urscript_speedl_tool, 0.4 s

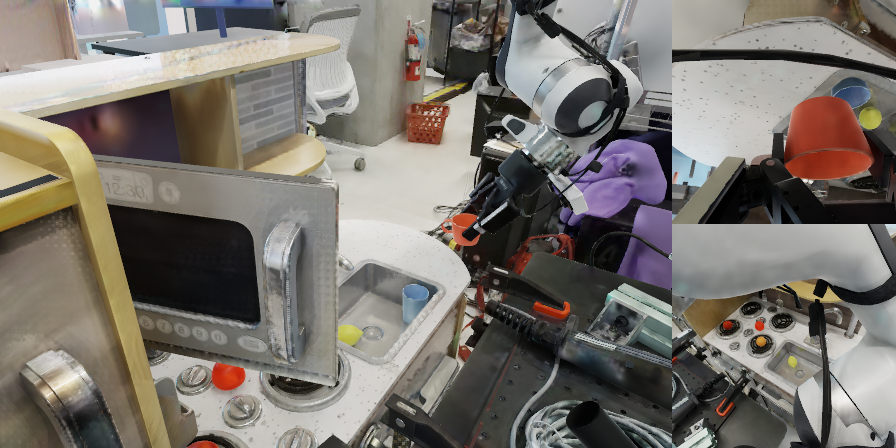R 239 417 750, -59 81 4, -6 0 -100, 58. Camera 524, 0 48 88, 100 0 0

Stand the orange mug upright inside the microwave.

speedl(in_tool([-0.188, 0.068, 0.001, 0.20, -0.01, 0.27]), a=5)
rq_move(204)
